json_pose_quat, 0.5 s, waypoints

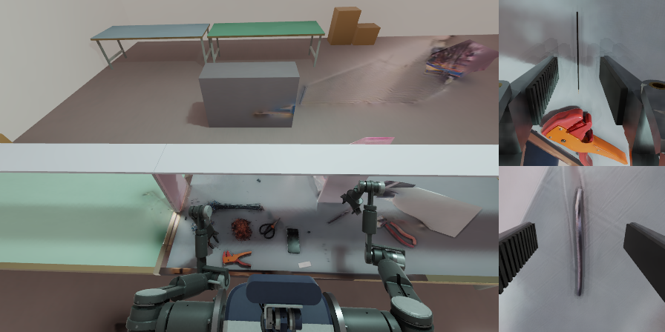R 609 -509 128, 21 -20 -96, -86 -50 -8, 70. L 400 314 31, -12 -19 -98, 85 -52 0, 37. Camera -41 52 1238, 67 5 -74, 4 -100 -3
{"right": {"position": [0.609, -0.509, 0.128], "rotation": [0.036, 0.854, -0.499, 0.141], "gripper": 0.070}, "left": {"position": [0.400, 0.314, 0.031], "rotation": [0.054, 0.867, 0.486, -0.097], "gripper": 0.037}}

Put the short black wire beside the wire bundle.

{"right": {"position": [0.601, -0.470, 0.061], "rotation": [0.026, 0.864, -0.489, 0.118], "gripper": 0.057}, "left": {"position": [0.397, 0.317, 0.018], "rotation": [0.051, 0.869, 0.483, -0.094], "gripper": 0.024}}
